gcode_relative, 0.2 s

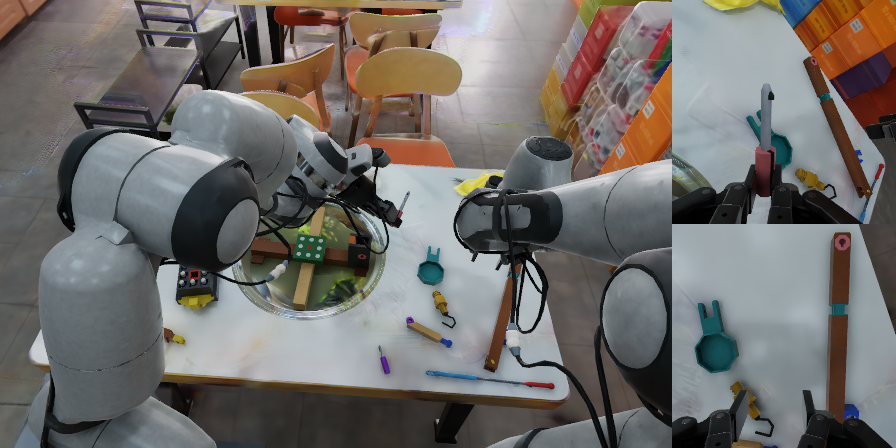R 450 -287 155, 9 -1 -100, -34 -94 -2, 49. L 544 -85 156, -2 -70 -72, -63 -55 55, 16. Camera -120 -2 952, 63 5 -78, 8 -100 0

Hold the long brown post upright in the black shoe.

T1 G91 G1 X-15.2 Y-18.1 Z-16.2 A-1.1 B-2.4 C0.0 S49.5
T2 G91 G1 X0.0 Y0.4 Z-0.1 A0.1 B-0.1 C-0.1 S0.5
